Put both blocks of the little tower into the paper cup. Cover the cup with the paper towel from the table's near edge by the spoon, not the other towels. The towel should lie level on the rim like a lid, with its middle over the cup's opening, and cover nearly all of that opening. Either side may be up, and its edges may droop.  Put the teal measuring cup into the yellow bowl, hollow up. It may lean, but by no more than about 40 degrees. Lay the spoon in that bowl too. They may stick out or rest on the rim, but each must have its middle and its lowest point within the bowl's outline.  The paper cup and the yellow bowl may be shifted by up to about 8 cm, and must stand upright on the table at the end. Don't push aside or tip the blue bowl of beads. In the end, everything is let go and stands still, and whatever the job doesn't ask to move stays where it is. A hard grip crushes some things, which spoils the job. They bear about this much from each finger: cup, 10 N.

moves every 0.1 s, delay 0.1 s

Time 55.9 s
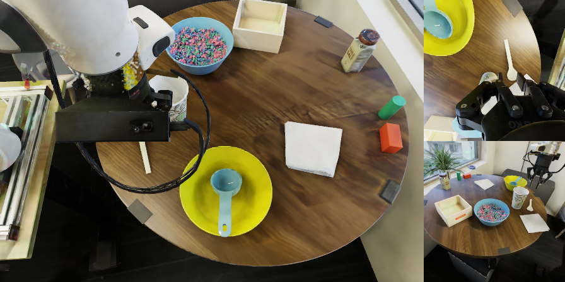C563 R466611317496599513400497495033e354516330

R499517490507485499500
R501514492507488499500
R503512495506491498500
R504510496506492498500
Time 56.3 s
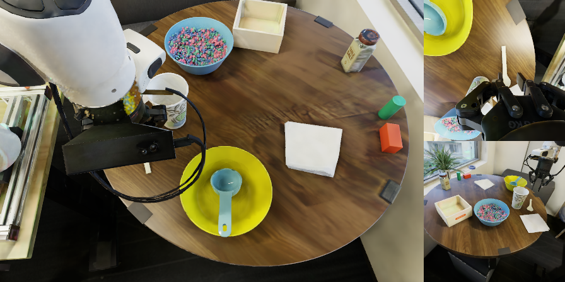C563 R463616312493599515402496481033e355517330

R504510496505493498500
R505509496505494498500
R505509495505494498500
R506509495505495498500
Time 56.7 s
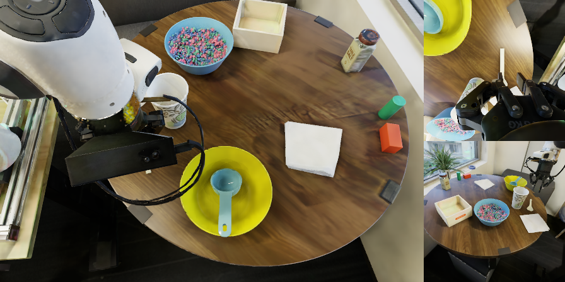C563 R462618311492598516403496476033e356517329

R507507497505496498500
R508505499505497498500
R509504501504498498500
R509503502504498498500
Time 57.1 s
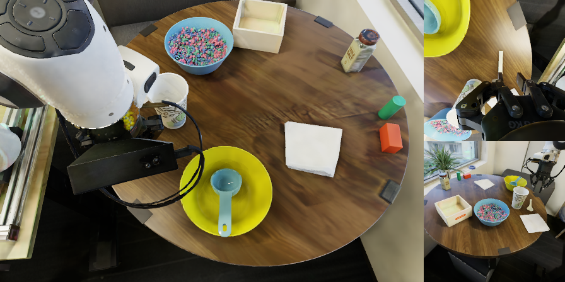C563 R461620309491598517404496473033e356517329

R509502502504499498500
R509502502504499498500
R508502501503499498500
R506502499
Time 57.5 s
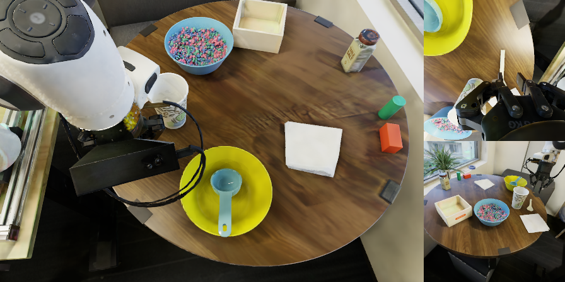C563 R462620310493598519404498473033e357517329

R505500499
R503499499
R502498500
R501498500
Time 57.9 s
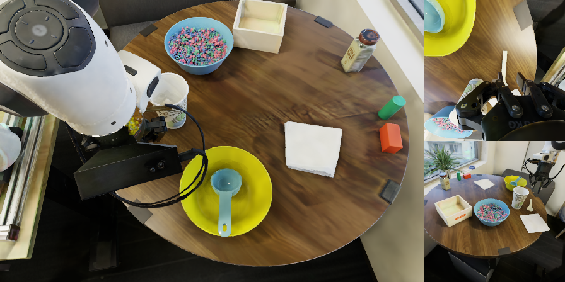C563 R463621310493598520404499472033e358517329

hold
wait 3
R498511503
R498522505
R497531507
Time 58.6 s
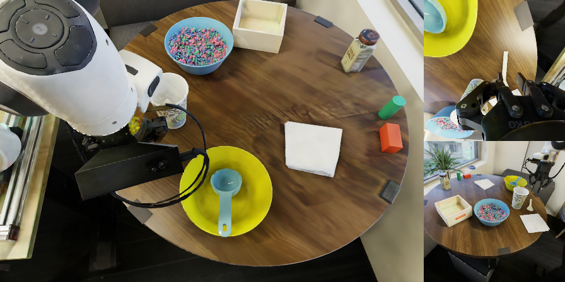C563 R464621309493598520404499472033e358517329

R497536508
R496534509
R496526509
R496520508
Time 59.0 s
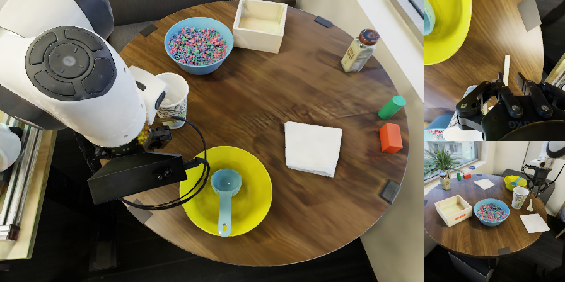C563 R464630310492598520404498472033e362518328

R497516508
R497514507
R496513507
R496511507
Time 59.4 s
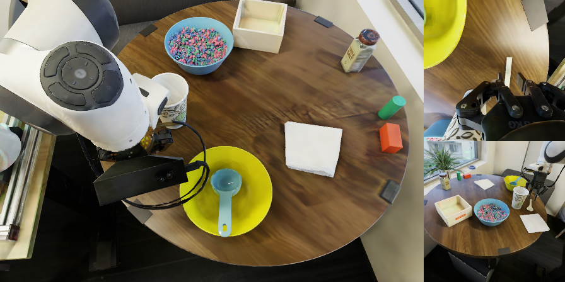C563 R464634311492598520404498472033e364519329

R496511507
R496511507
R497510507
R497508506
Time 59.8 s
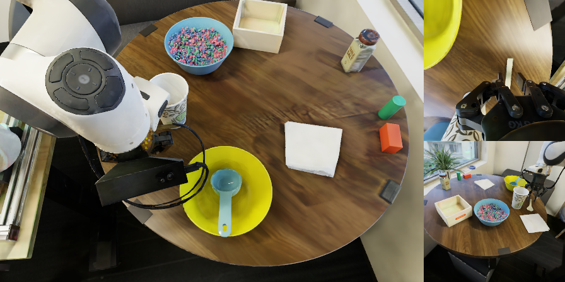C563 R463637312492598520404498472033e364519329

R497506506
R497504506500499499466
R497503506500499499466
R497503506500499499470
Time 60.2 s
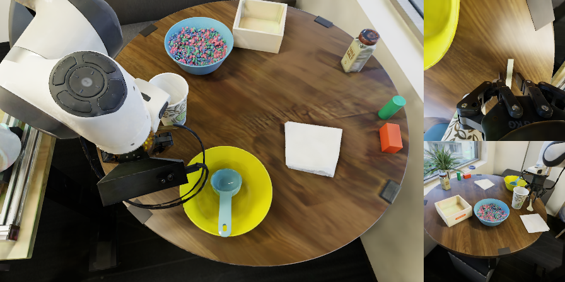C563 R463638312492598520404498472025e365519329

R497503505500500499480
R497503505500500499490
R497502504500500499492
R496502503500500499492
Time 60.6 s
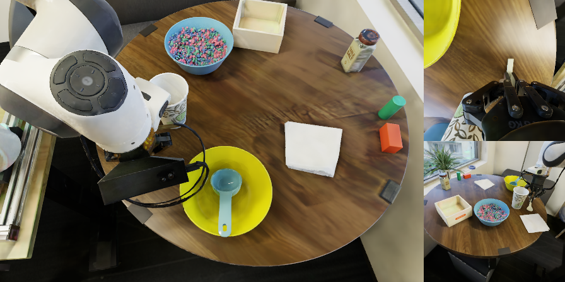C563 R464638312492598520404498472009e365519329

R496502502500500499492
R496502502
R496502501
R497502501
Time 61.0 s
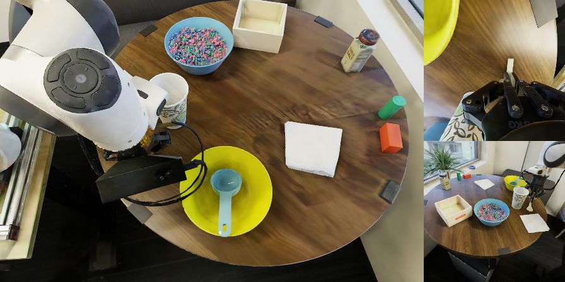C563 R463638313494598520404500472009e364519329

R497502500
R498502500
R498502500
R498502500
R498502500
R498502500
R498502500
R498502500
R498502500
R498502500
R499489497
R500475494
R506460486497499500492
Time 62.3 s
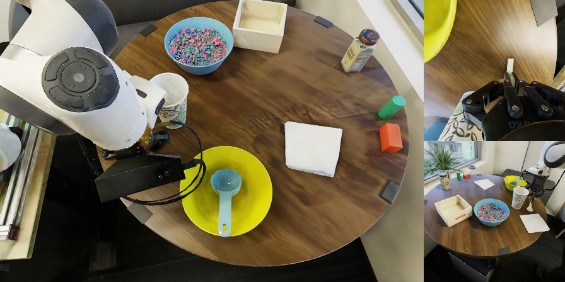C563 R463638313494598520404500472009e363518329

R513444478493499499492
R527436465486498496492
R537435455479499494492
R540444453478500494492
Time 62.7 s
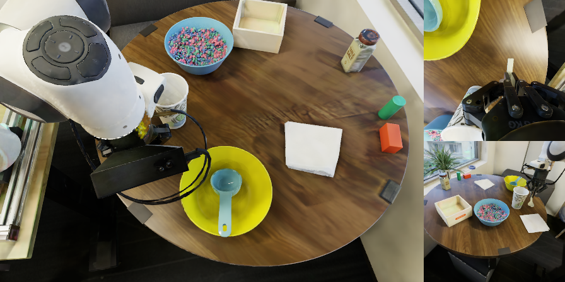C563 R466628309497599514405502469009e360518329

R539454456479501495492
R540461458480501495492
R532471467484502497492
R536474466485502496492
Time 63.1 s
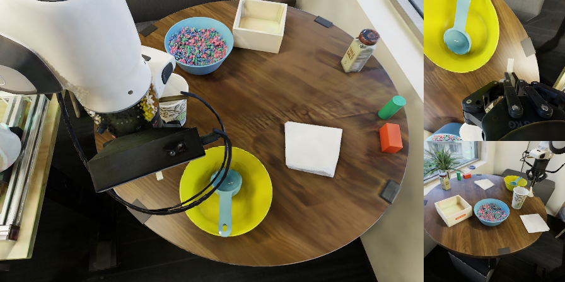C563 R475616299503600496406502466009e360518329

R539475463484502496492
R545472458482502495492
R539476464485502496492
R540475464485502495492
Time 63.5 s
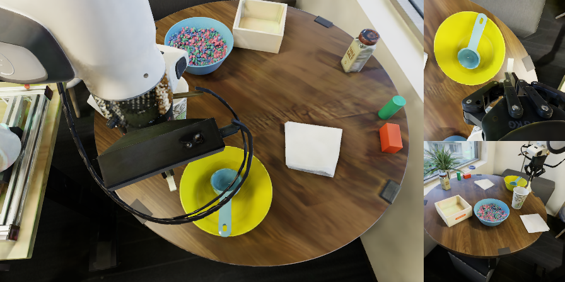C563 R482612292507598484407501464009e363518329

R540476463485502495492
R539475462484502495492
R537477464485503495492
R531480469488503496492
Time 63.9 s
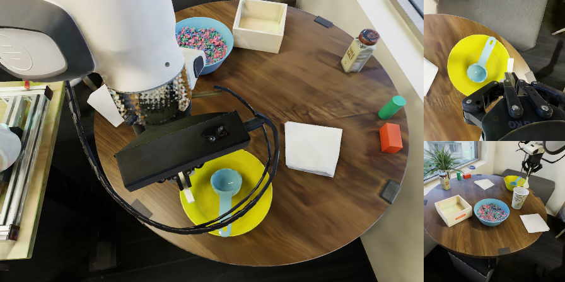C563 R490608286512595472408500462009e367520329

R527481472490504496492
R524482473491504496492
R523482473491504496492
R521483474491504497492
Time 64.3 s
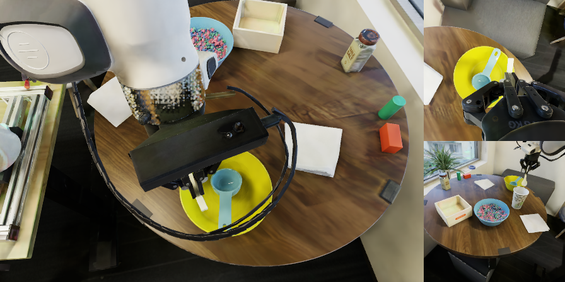C563 R495606282514593466408500461009e370521329

R520483474492504497492
R519483474492504497492
R519483474492504496492
R518484475492504496492
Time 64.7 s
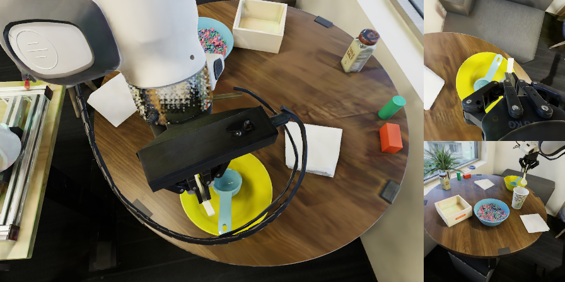C563 R497605280515592463408499460009e372521329

R515485477493504497492
R513485480495504498492
R512485481495504498492
R511485481496504498492
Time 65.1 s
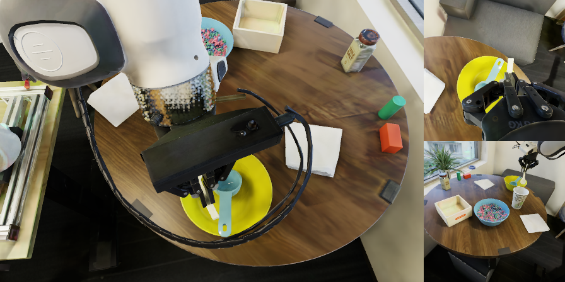C563 R499605279516591461408499460009e373522329

R511486482496504498492
R510486482496504498492
R509487484496504498492
R507490489497503499492
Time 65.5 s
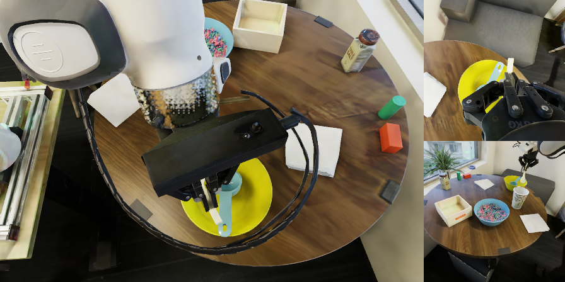C563 R500603276517590459408500461009e373522328

R504494495
R501497499
R499499501
R497500502
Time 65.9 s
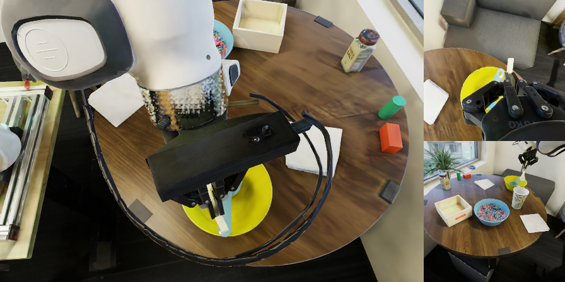C563 R502601273517588457407500463009e375523328

R497500503
R498500503
R498500503
R498500503
R498500502
R498500502
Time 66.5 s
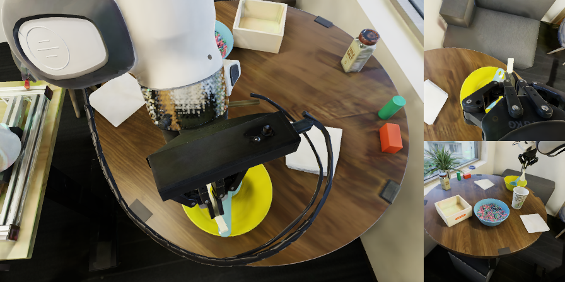C563 R502602274516589456407499464009e375523328

R498500501
R498500501
R498514500
R498525500
R499529500
R502531500
R504529499
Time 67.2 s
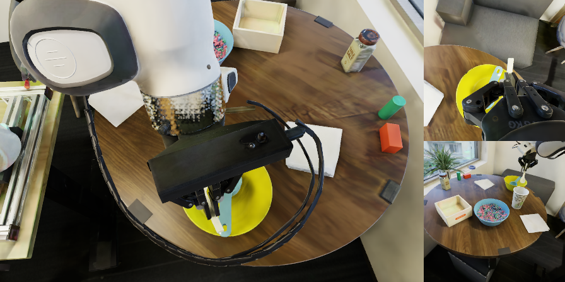C563 R500606274515589456407498464009e376523328

R505526498
R505522498
R505519497
R505514496
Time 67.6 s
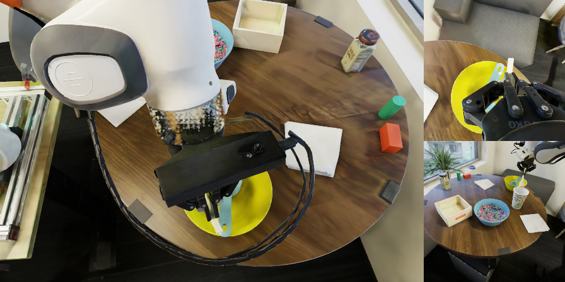C563 R500613275514589456407497464009e378524328

R504513496
R504512496
R504513495
R504514495
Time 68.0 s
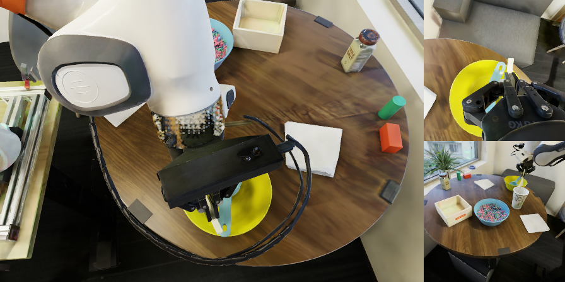C563 R501616275514589456407498464009e379524328

R504512495
R504510495
R504507495500499498514
R504505495500499497512
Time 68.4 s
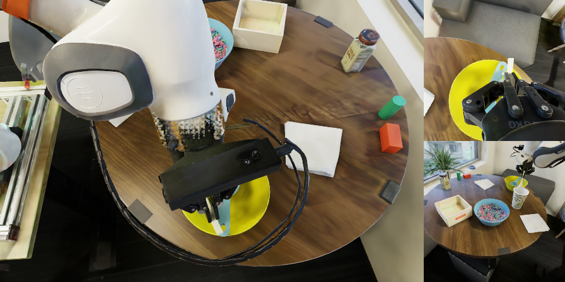C563 R501618275515589456407498464009e379525328

R503504495500500498512
R501503497
R501501498
hold
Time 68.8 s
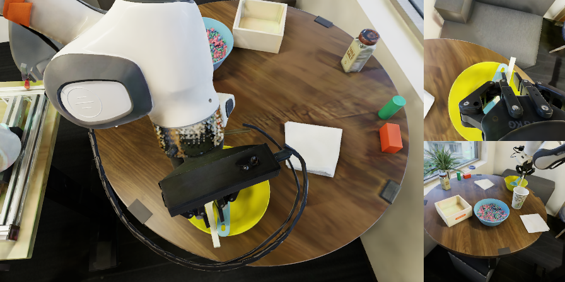C563 R501619274516589457407499464021e380525327

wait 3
R490496511502498501500
R479493522504495503500
R478493523504495503500
R469490532506493504500
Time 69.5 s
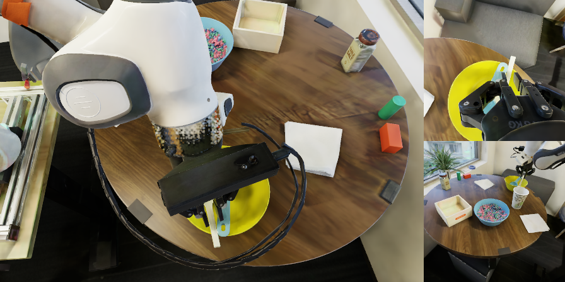C563 R501619275517589457407499463021e378524328

R463488537508492505500
R457487542509491506500
R461489536508493506500
R459489538508492507500
